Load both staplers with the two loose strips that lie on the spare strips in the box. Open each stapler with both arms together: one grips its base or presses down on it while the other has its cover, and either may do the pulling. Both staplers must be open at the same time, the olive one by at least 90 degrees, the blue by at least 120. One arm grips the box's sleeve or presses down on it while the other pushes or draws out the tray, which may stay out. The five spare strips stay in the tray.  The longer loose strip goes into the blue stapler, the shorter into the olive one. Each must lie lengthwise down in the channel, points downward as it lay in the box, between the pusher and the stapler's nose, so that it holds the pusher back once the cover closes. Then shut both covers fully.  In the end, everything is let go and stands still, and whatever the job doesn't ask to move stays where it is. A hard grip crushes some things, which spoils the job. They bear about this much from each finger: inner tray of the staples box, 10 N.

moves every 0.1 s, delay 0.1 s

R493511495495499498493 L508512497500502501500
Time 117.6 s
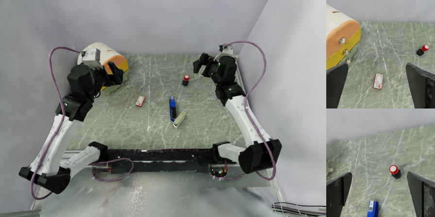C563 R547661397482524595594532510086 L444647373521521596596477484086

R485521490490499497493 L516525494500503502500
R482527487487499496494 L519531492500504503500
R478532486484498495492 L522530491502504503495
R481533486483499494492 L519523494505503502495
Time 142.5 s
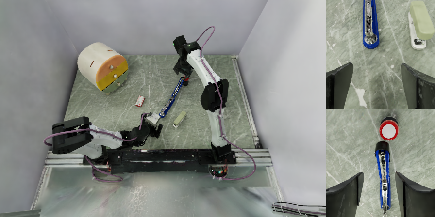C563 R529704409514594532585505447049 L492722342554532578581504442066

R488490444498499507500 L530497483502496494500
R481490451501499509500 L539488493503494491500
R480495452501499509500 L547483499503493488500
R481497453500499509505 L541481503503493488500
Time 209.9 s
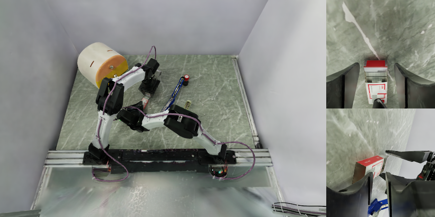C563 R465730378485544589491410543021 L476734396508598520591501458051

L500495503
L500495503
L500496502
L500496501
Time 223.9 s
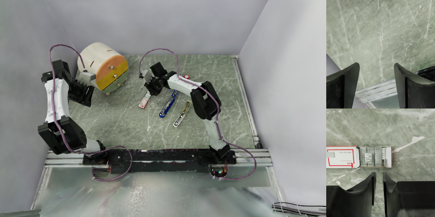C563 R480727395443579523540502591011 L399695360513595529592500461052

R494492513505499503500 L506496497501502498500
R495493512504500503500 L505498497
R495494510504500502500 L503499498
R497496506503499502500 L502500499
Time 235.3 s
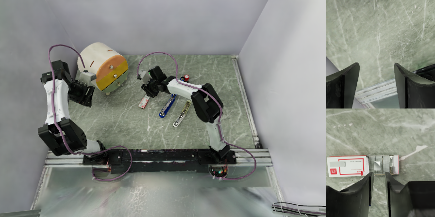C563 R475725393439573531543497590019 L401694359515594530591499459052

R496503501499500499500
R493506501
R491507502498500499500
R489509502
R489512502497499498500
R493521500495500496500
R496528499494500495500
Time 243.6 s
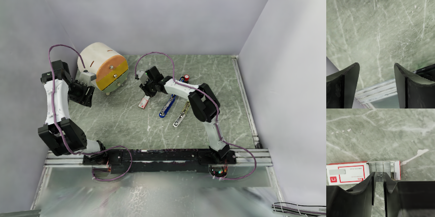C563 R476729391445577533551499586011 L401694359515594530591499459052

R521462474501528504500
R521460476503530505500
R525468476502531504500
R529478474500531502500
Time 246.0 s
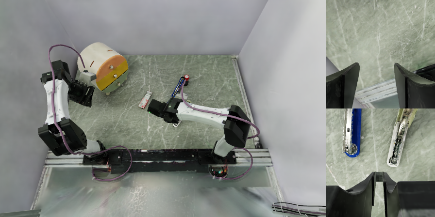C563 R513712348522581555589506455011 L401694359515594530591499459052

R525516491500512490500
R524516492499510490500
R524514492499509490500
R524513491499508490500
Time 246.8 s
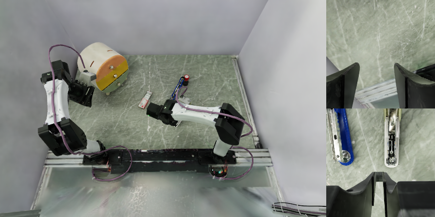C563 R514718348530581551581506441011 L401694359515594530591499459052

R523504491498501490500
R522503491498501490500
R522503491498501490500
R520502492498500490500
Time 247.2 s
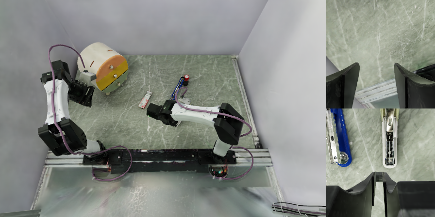C563 R516719347533580550580504440011 L401694359515594530591499459052

R516501494499500492500
R512500497500500494500
R507499500501500496500
R503499501
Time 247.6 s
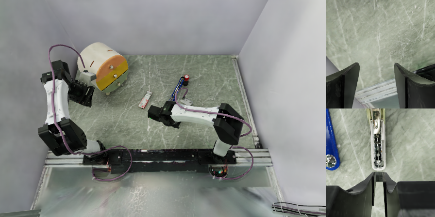C563 R519719346538579549580499440011 L401694359515594530591499459052

hold
hold
R498500501
R498500501
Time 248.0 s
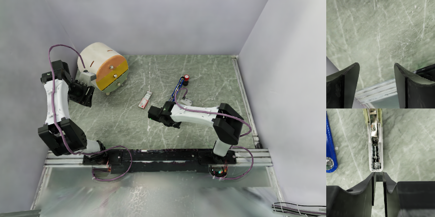C563 R520719346539578549580498440011 L401694359515594530591499459052

R498500501
R498500501
R498500500
R498500501
R498500501
R498500501
R498500500
R498500500
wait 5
R501503506500500502500
R503505511501500503500
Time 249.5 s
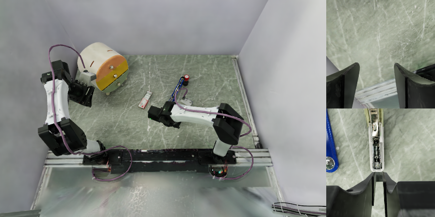C563 R520719346538578550580498440011 L401694359515594530591499459052

R505507514502500504500
R506505511
R505502512502500503500
R503499511502500504500
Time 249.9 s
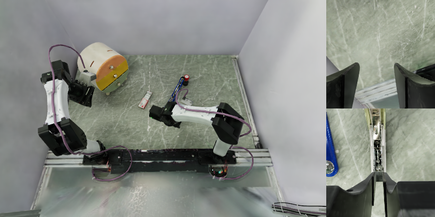C563 R520722348537578550580500441011 L401694359515594530591499459052

R505499512502500504500
R506499511502501504500
R505500509501500502500
R504501507501500500500
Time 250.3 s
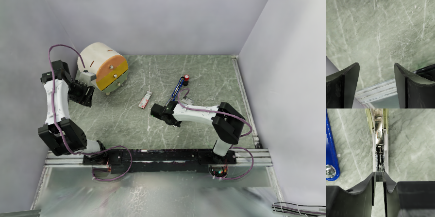C563 R521724350536579550580502440011 L401694359515594530591499459052

R504500505
R505500504
R506500504
R506500504
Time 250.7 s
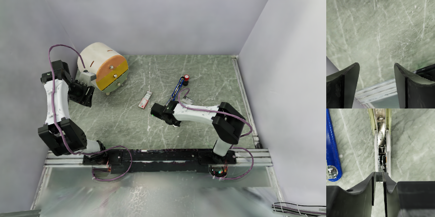C563 R520724351535579551580503441011 L401694359515594530591499459052

R506500503
R504499502
R502499501
R500498501
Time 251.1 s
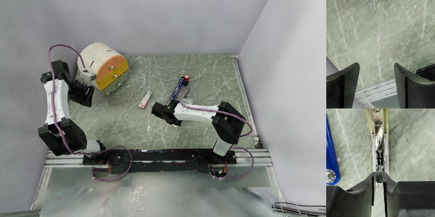C563 R522724351536578551580501440011 L401694359515594530591499459052

R499498501
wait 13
R499499501
hold
hold
hold
hold
hold
hold
hold
hold
hold
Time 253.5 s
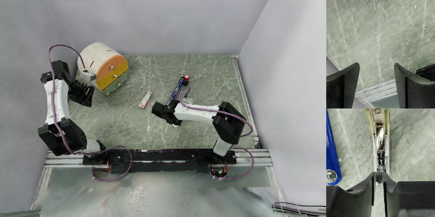C563 R522724352536578551580502440011 L401694359515594530591499459052

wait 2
R500503499
R501505499498500499500
R501507499498500498500
R502509498498500497500
R501510498497500497500
R502512497497500496500
R502512497497500496500
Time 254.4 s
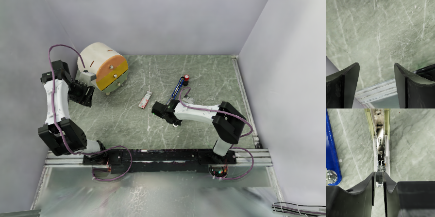C563 R522724352536578551580502440011 L401694359515594530591499459052

R502510497497500496500
R501509497498500497500
R501508498498500498500
R501508497498500498500
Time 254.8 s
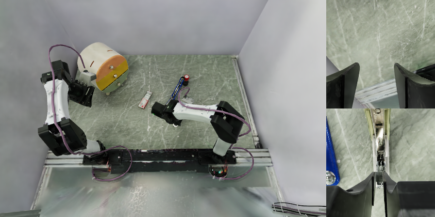C563 R522725352537578550580500440011 L401694359515594530591499459052

R501508497498499498500
R501507497498500498500
R501505498
R501503498
R500502498
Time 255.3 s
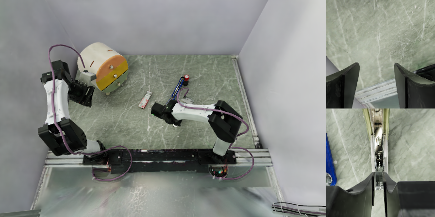C563 R522727352539578549580498440011 L401694359515594530591499459052

hold
hold
R500501499499500500510
R501501499499500500510
R500501499499500500508
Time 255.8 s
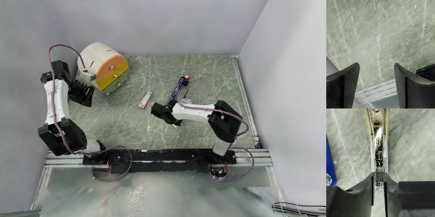C563 R522727352539578549580498440020 L401694359515594530591499459052

hold
hold
hold
hold
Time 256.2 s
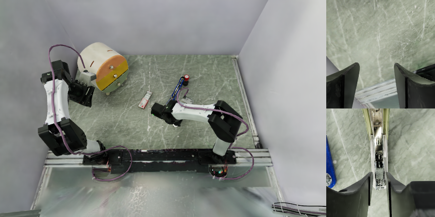C563 R522727352539578549580498440020 L401694359515594530591499459052

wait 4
R500495501501500501500
R499491501502500503500
R498488501503500504500
R497484502504499506500
R497480502505500507500
R497477503505500508500
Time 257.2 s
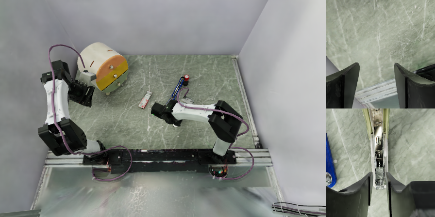C563 R522725352537579550580500440020 L401694359515594530591499459052

R497478502505500508500
R498479502505499507500
R495472504504491505500
R493464505503484503500
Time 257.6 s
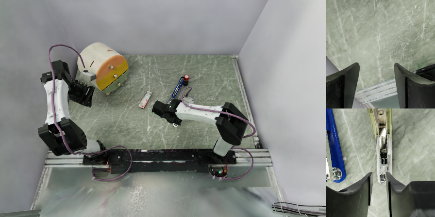C563 R521720352532579552580507441020 L401694359515594530591499459052

R488461512503477502500
R481460518504473502500
R473467526504471502500
R469473531504470501500
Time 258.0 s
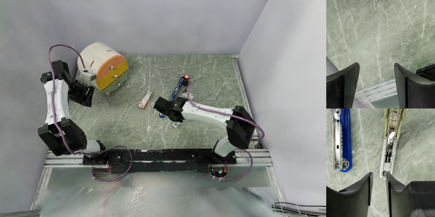C563 R519712354521579558591506459020 L401694359515594530591499459052

R465480534504469501495
R463483536504469502495
R461488537504469502495
R460491538505468502500
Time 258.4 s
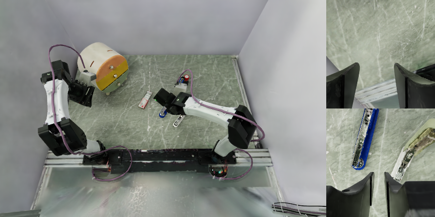C563 R512710362507579561599504484016 L401694359515594530591499459052

R458491538505468503500
R457489539506468504500
R455487540506468504500
R455487540507467505500
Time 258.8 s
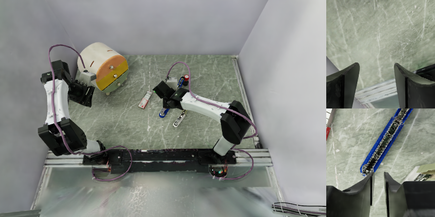C563 R504712371492580559599502510015 L401694359515594530591499459052

R456488539507467505500
R457489538507467505500
R457488538507467505495
R456488539508467506495
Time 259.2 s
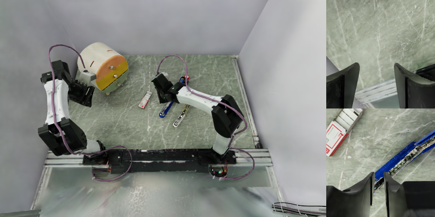C563 R496714379477581554593502537014 L401694359515594530591499459052

R457489538508467506495
R458490537508468506500
R459492536508468506500
R460495535508468506500
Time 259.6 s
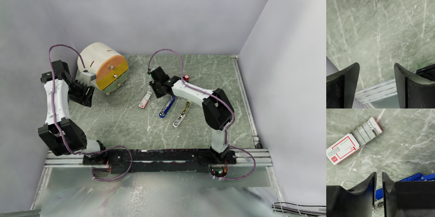C563 R487717388463581546580502560010 L401694359515594530591499459052

R469492526507475506500
R473496521507476506500
R477497517507478505500
R477498518507479506500
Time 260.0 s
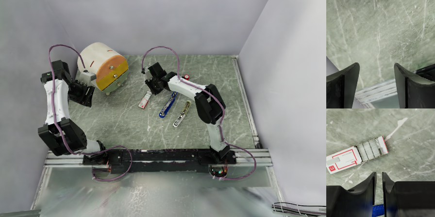C563 R482721393455580539567502574010 L401694359515594530591499459052

R481495516506484506500
R485496513506486506500
R487493511506487506500
R486492511506488507500
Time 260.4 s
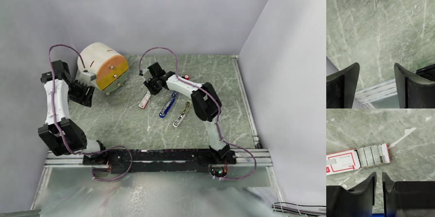C563 R480725395450581532555502583010 L401694359515594530591499459052

R486493512506488507500
R486494512506489507500
R486493512506490507500
R486492513507490507500
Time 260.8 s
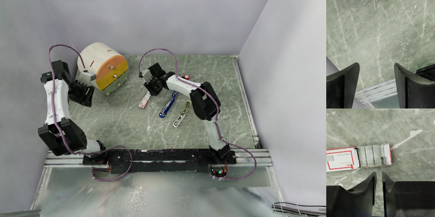C563 R480729394448581527548502587010 L401694359515594530591499459052

R486489513507492508500
R486486513507493508500
R486484513507495508500
R487484513506496507500
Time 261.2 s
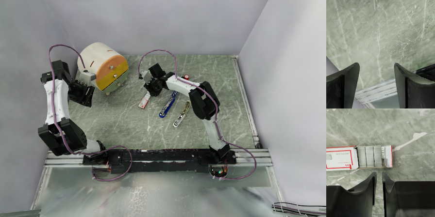C563 R480730394447581525544502590010 L401694359515594530591499459052

R487484512506497507500
R487484512506497507500
R489486511505498507500
R492489508504499505500
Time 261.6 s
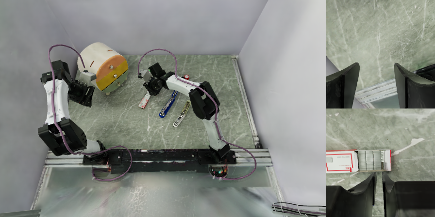C563 R478728396443578526542501591010 L401694359515594530591499459052

R496493506502499503500
R498496502
R499498500
R501501499
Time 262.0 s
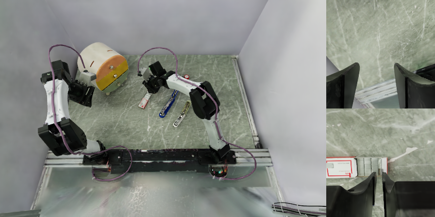C563 R477726398440576527542500591010 L401694359515594530591499459052

R501502498
R502502498
R502502498
R502502498
R501502498
R501502498
R502502498
R501502498
R501502498
R501501499
hold
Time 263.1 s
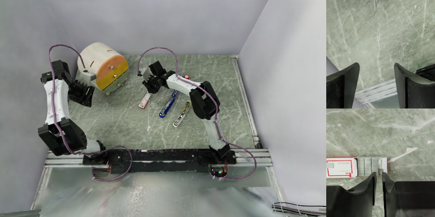C563 R477726398441576527541500591010 L401694359515594530591499459052

hold
hold
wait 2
R498502506501501500506
R497504511501501500506
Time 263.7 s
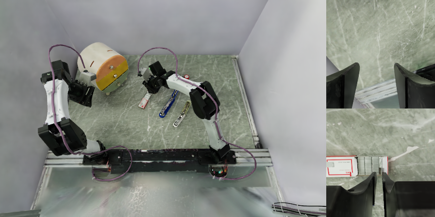C563 R477726397441576527541500591010 L401694359515594530591499459052

R497505511501501500506
R498507512500501500508
R500507510500501500507
R500504512500501500505
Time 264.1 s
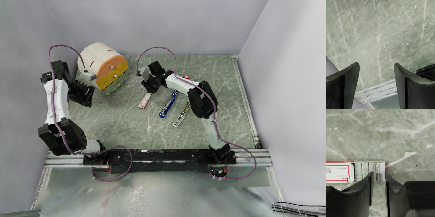C563 R475728400441576527542500591021 L401694359515594530591499459052

R501504511
R501505509
R501507507
R501508505
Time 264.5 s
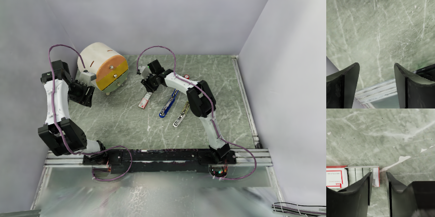C563 R475729403441576528542500591021 L401694359515594530591499459052

R501505504
R501502503
R501500503
R501499503
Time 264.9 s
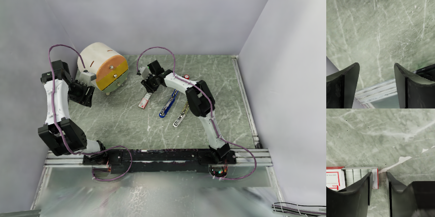C563 R475730403442576527542500591021 L401694359515594530591499459052

R501499503
R501499503
R500499502
hold
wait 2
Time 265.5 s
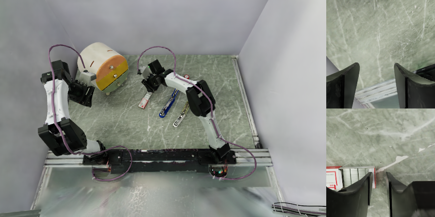C563 R476730404442576528543500590021 L401694359515594530591499459052

hold
R499501500
R499502500
R499502500
R499502500
R499502500
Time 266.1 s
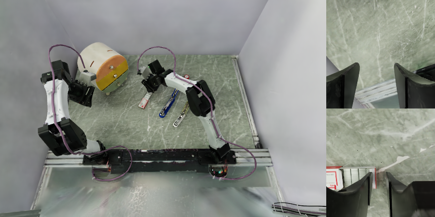C563 R475731404441576527542500591021 L401694359515594530591499459052

R499502500
R499503500
R499504500
R499505499
R499505499
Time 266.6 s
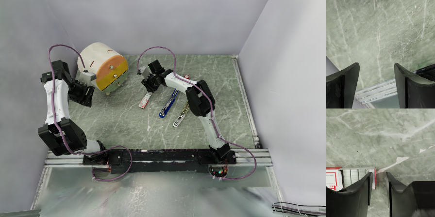C563 R475731404441576527542500591021 L401694359515594530591499459052

R500505499
R500505498
R500505498
R500505498
